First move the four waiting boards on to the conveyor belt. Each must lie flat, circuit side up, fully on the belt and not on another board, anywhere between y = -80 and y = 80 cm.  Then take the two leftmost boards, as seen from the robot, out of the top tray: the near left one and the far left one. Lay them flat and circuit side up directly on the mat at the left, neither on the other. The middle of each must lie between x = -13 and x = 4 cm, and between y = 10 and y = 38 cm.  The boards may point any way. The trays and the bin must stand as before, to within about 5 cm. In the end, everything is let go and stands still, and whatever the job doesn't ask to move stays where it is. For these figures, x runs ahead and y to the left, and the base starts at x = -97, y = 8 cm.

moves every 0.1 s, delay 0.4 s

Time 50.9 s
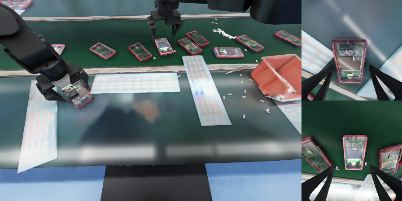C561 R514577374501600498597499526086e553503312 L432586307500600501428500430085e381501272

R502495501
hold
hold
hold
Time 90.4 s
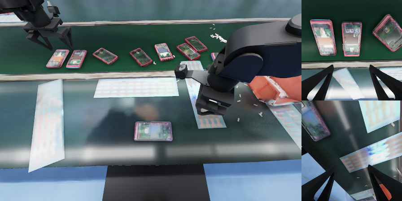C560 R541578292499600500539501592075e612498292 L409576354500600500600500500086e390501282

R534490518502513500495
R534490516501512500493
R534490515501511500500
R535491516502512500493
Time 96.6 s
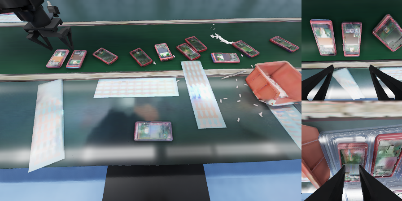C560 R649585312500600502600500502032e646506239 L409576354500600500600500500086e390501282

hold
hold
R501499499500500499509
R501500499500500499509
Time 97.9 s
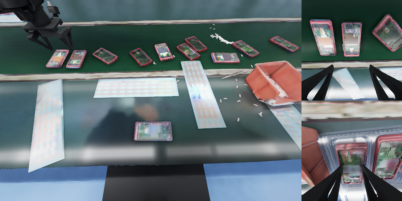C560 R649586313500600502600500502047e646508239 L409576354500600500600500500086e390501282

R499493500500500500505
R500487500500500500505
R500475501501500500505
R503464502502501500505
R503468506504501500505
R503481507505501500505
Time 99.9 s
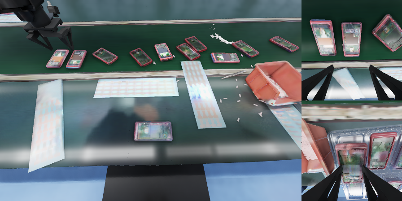C560 R649577312499600501600501503047e646507235 L409576354500600500600500500086e390501282

R500499501500500500505
R500499492500500500505
R500499484500500500505
R499500472500500500505
R498501466500500500505
R496500463500499501505
R495499463500499501505
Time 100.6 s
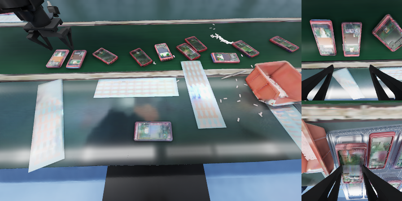C560 R649577312500600502600500502047e646507235 L409576354500600500600500500086e390501282

R495499464501498500505
R494499464501498500505
R494499463500499501505
R495499464500499501505e493495465
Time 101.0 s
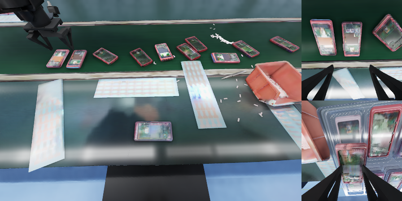C560 R651577298500600501600500500047e647510220 L409576354500600500600500500086e390501282

R492499465500495500505e492490467
R489503460497492500505
R480504464498490501505
R476502468499490500505
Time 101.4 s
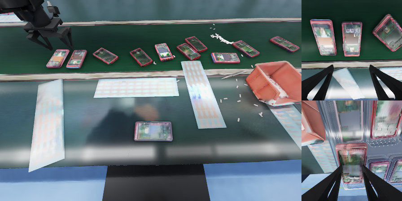C560 R651577284500600503600500500047e646512205 L409576354500600500600500500086e390501282

R466502478498488500505e493481486
R460502485498487501505e495476496
R457504491496486501505
R456504496498486501505
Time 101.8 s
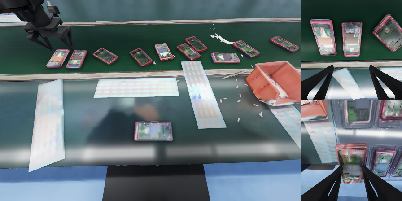C560 R649576272500600503600500508047e643510194 L409576354500600500600500500086e390501282

R456505498499486501505
R455508497498485501505e504488518
R455512498497484501505e506487525
R455513499496483500505
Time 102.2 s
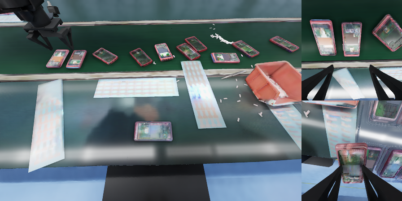C560 R637576267500600503597499523047e641505190 L409576354500600500600500500086e390501282

R455513501498484501505
R455516498498484501505
R455518496496484502505
R455518496496484502505
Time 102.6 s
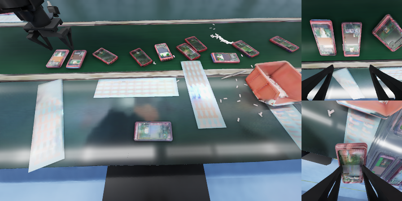C560 R623578266500600503593498538047e641502194 L409576354500600500600500500086e390501282

R456516500497484502505
R455515498496484502505
R456513502496483501505
R456511502496483502505
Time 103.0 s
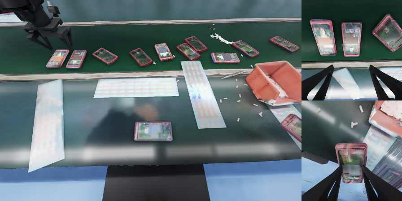C560 R610582269501600504584497554047e644503203 L409576354500600500600500500086e390501282

R457509505497484502505
R460508505496485501505
R460507507496484501505
R461505510497484501505
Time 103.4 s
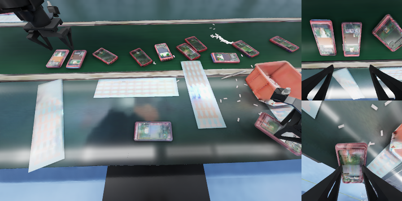C560 R594587273501600504571496570047e647508222 L409576354500600500600500500086e390501282

R463503512498485501505e488522549
R464502515499486500505e485520548
R464504516499487501505
R464504515498486501505
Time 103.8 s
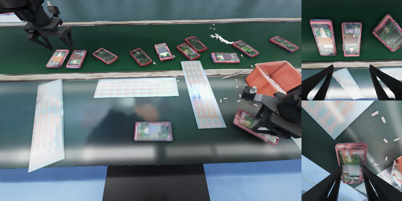C560 R582588278500600503559498581047e646513239 L409576354500600500600500500086e390501282

R465503515499487500505
R464501517499487500505
R462501514499487500505e469495549
R463501512499488500505e466489547
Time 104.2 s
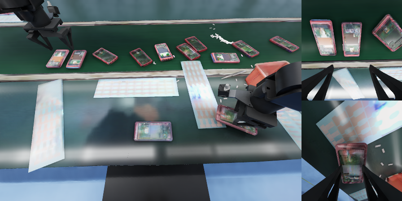C560 R567589285500600501541499591047e640520260 L409576354500600500600500500086e390501282

R465501508498488499505
R463503505497488500505
R462503503498488500505
R461501502499489499505e456487539
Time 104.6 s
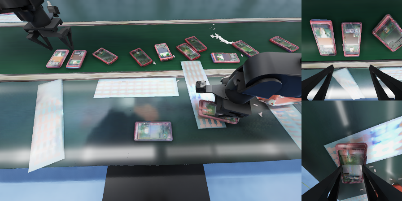C560 R554589291499600502525498597047e630523276 L409576354500600500600500500086e390501282

R461501499499492499505e453482537
R462500500500495498505
R462502496498498499505
R462503494497498500505e454493525
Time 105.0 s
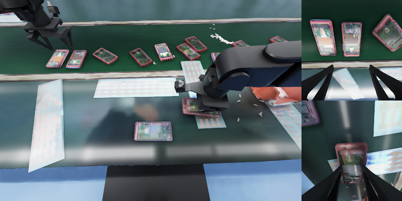C560 R540589295498600501511499599047e617521291 L409576354500600500600500500086e390501282

R460503494497498500505e451489524
R464502497500498498505
R462503497499499499505
R465504495498499499505e455493514
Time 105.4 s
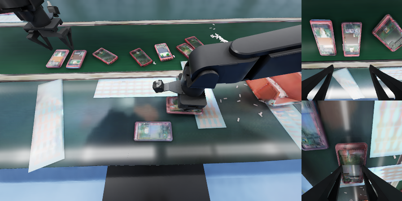C560 R525589296498600501506499600047e601517302 L409576354500600500600500500086e390501282

R475503495498499499505e464487509
R482503497500498498505
R484504498499499499505
R483507496499500499505
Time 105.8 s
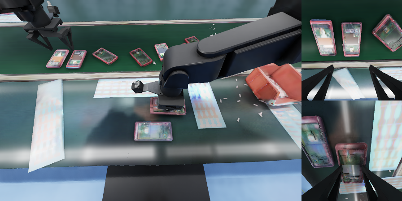C560 R511589295498600501506499600047e585515309 L409576354500600500600500500086e390501282

R487506493498499499505e477492504
R491507493498499499505e480491503
R496507497500499497505
R493507497499499499505
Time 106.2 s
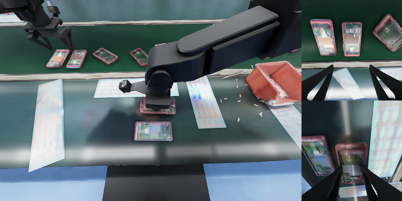C560 R504589296499600502506498600047e576512312 L409576354500600500600500500086e390501282

R493507495499499499505
R496509495499499499505e488500501
R498511493498499499505e489501501
R501511494498499498505
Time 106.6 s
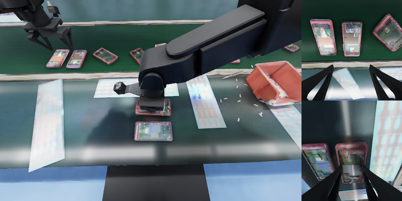C560 R500591296499600501506499600047e570510313 L409576354500600500600500500086e390501282

R500508495499499499505
R499506494499499499505
R499505493498499499505
R499504493498499499496
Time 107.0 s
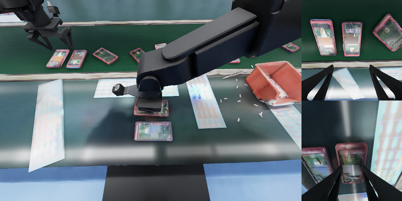C560 R499593296498600501505499600047e568511313 L409576354500600500600500500086e390501282

R499504493
R499504493
R499503495
R500502496
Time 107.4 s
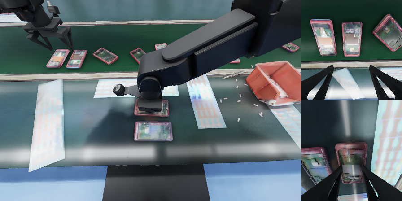C560 R499594296498600501506499600047e568511313 L409576354500600500600500500086e390501282

R501502497
R501502497
R501502497
R500501498
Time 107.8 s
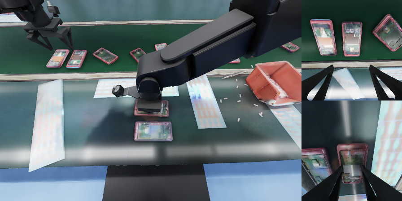C560 R499594296499600501505499600044e567511313 L409576354500600500600500500086e390501282

R500501498
hold
hold
hold
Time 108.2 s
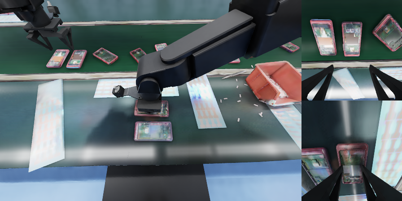C560 R499594295499600501505499600044e567511313 L409576354500600500600500500086e390501282

hold
R500498499
R500496499
R499489499
R499483500
R500473502501499501515
R502466504502499501515
R509460508504500502528
R517461508504500502520e525462489
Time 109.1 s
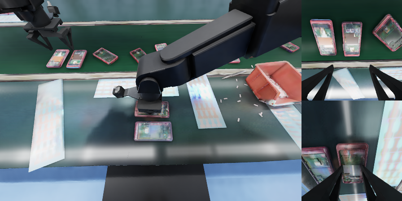C560 R499594294500600499506501600044e567510313 L409576354500600500600500500086e390501282

R525463508503501502520e532462486
R527464509504501501510
R528468506503501501506
R528468505503500502500
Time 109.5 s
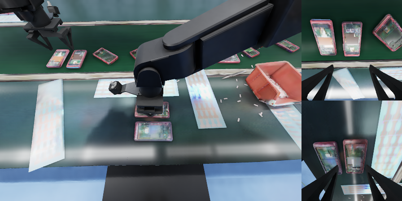C560 R501585292501600497504503600070e569504312 L409576354500600500600500500086e390501282

R517476506503500502500
R507485506503501502500e511482491
R501491504e501486495
R502491505504500500500
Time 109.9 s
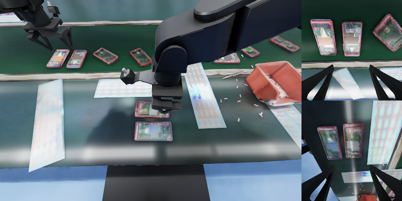C560 R511575293501600497504502600084e580495308 L409576354500600500600500500086e390501282

R500493504
R500493503
R500494503
R500496502
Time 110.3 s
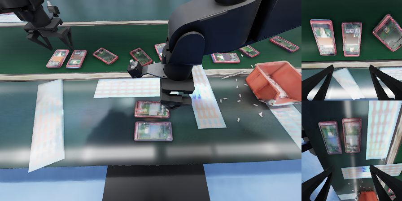C560 R514572294499600498505502600085e585491305 L409576354500600500600500500086e390501282

R500498501
R500498501
hold
hold
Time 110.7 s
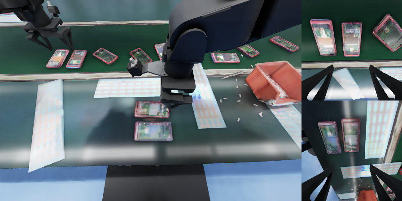C560 R514570294499600500505500600085e585490304 L409576354500600500600500500086e390501282

hold
hold
hold
hold
